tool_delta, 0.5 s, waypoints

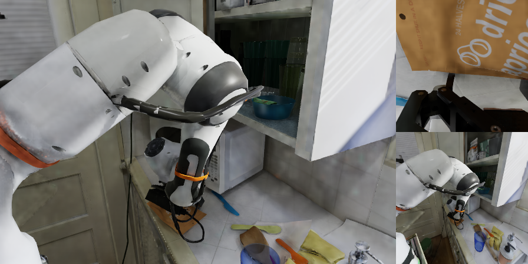R -43 597 817, 25 87 43, -81 -6 58, 82. Camera 605, -1 36 93, 100 2 0

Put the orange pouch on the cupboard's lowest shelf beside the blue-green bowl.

R505501498501497501499
